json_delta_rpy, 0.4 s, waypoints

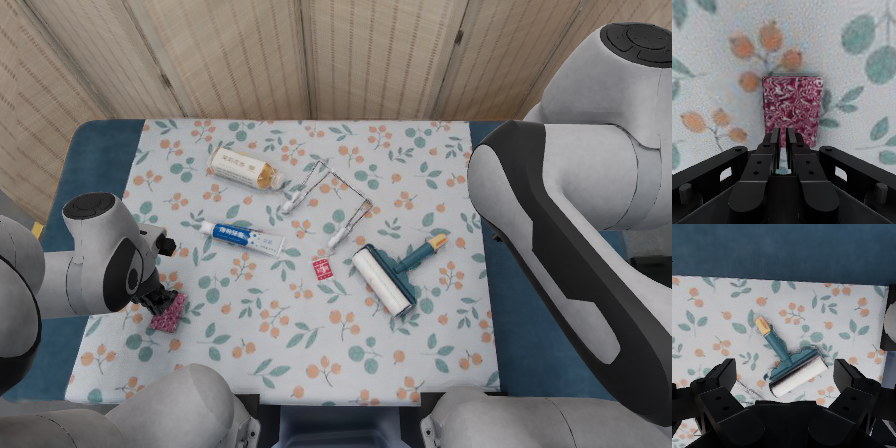R 329 -250 312, 0 1 -100, -100 0 0, 85. L 232 387 48, -28 6 -96, -21 -98 0, 7. Camera 66 3 884, 39 0 -92, -1 -100 -1

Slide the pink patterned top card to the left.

{"left": {"position": {"x": 0.5, "y": 0.3, "z": -8.0}, "rotation": {"roll": 0.1, "pitch": -0.1, "yaw": 0.0}, "grip": 0.09}}
